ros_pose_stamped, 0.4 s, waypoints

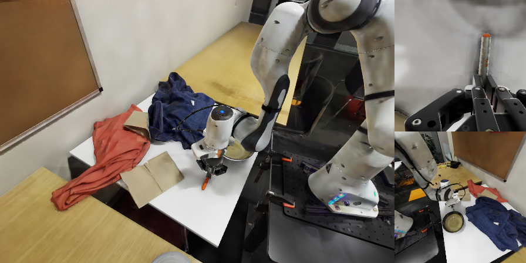R 437 18 13, -1 0 -100, -99 12 0, 11. Camera 408 506 719, 15 -71 -69, -96 -28 8
pose: {position: {x: 0.4366, y: 0.0178, z: 0.0127}, orientation: {x: 0.662, y: -0.750, z: -0.001, w: 0.002}}
gripper: {position: 0.0109}

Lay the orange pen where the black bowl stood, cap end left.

pose: {position: {x: 0.4355, y: 0.0166, z: 0.0149}, orientation: {x: 0.662, y: -0.749, z: -0.001, w: 0.003}}
gripper: {position: 0.0312}
